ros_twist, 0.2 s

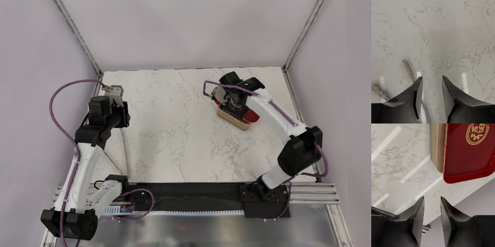R 290 -207 189, 33 -5 -94, 77 -56 30, 24. L 266 279 233, 80 -8 -59, -9 -100 0, 29. Camera -190 -5 945, 50 4 -86, 0 -100 -4

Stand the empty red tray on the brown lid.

right_twist: {linear: {x: -0.002, y: 0.003, z: 0.003}, angular: {x: 0.00, y: 0.00, z: -0.01}}
right_gripper: {position: 0.024}
left_twist: {linear: {x: 0.000, y: 0.000, z: 0.000}, angular: {x: 0.00, y: 0.00, z: 0.00}}
left_gripper: {position: 0.030}
